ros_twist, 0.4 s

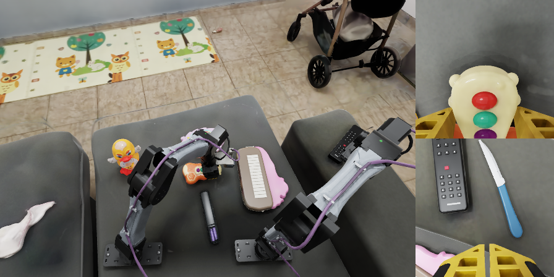R 211 -507 278, 28 -40 -87, -80 -60 1, 0. L 315 -60 33, 2 -15 -99, -100 -9 -1, 47. Camera -109 -17 935, 54 -3 -84, -3 -100 1

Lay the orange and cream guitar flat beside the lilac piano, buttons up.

right_twist: {linear: {x: 0.000, y: 0.000, z: 0.000}, angular: {x: 0.00, y: 0.00, z: 0.00}}
right_gripper: {position: 0.000}
left_twist: {linear: {x: -0.001, y: 0.000, z: -0.016}, angular: {x: 0.01, y: 0.00, z: 0.01}}
left_gripper: {position: 0.002}
